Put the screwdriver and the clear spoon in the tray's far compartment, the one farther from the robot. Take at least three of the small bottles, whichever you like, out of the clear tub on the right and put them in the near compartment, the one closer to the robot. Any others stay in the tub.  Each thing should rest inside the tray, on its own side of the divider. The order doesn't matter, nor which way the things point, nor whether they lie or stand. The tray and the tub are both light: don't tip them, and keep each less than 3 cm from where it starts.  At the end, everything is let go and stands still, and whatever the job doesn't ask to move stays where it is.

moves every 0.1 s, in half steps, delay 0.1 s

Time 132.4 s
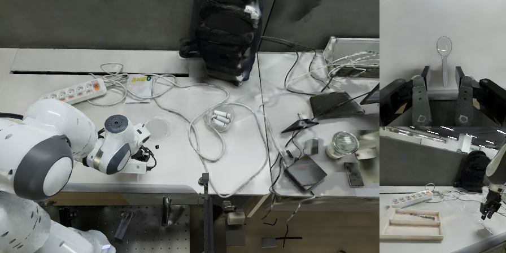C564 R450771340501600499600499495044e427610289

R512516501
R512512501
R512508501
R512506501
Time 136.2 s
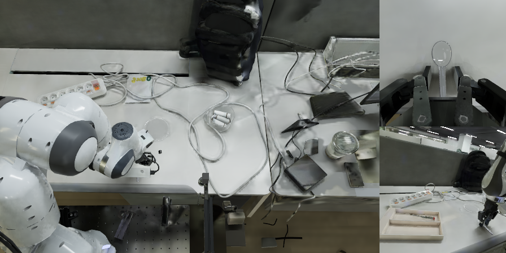C564 R452784340500600499600500496036e433618302

R500500500500500500468
R499494498500500500477
R499496498500500500486
R498496496500500500488
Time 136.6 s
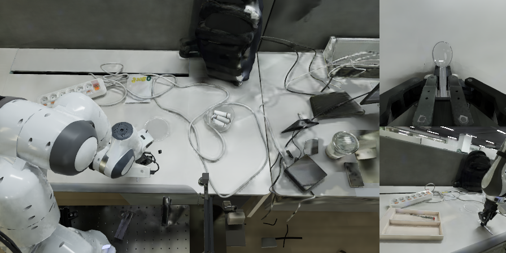C564 R452784341500600500600500496012e433618302

R498496496500500500488
R498496496500500500488
R498496496
R500496496
R500496496
R498496496
R498496496
R498496496
R498496496
R498496496
R499494498
R499496498
R499496498
R500496500
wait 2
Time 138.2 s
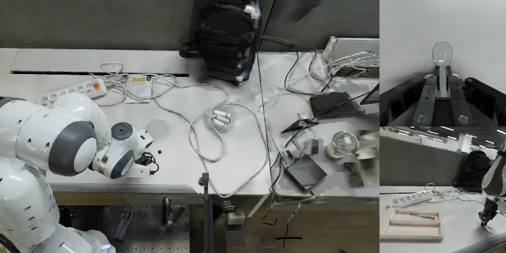C564 R451783340500600500600500496012e433617301

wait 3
R499476498
R499452498
R497418499500512500490
R495392498498524501490
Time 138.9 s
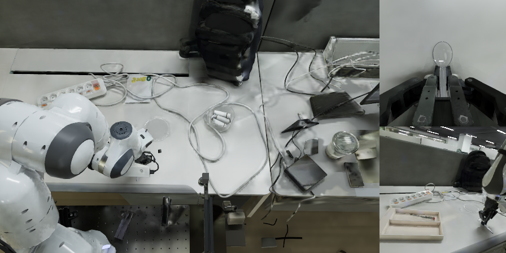C564 R452781341500600500600500496012e431615298

R475388504498538501490
R454394510500548500490
R426426517500550500490
R412456520500550500490
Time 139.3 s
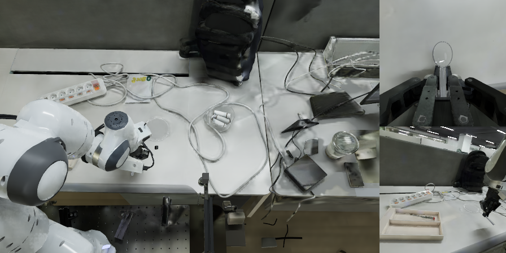C564 R450768343500600500598500483012e425608286

R406482523498550501490
R406496527496550500490
R406502532496550500490
R408504535496550500490
